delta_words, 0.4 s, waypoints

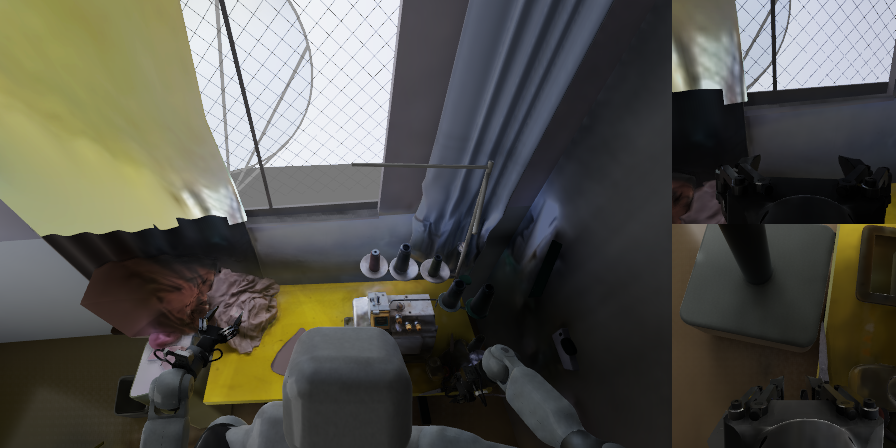R 375 1273 308, -27 96 -7, -21 2 98, 26. L -374 980 504, 23 26 94, 97 0 -24, 89. Camera 1349, -2 74 67, 100 2 0

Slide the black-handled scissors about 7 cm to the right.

R right 6 up 27 near 23 tipaway 1 cw 1 tipleft 1 open 5
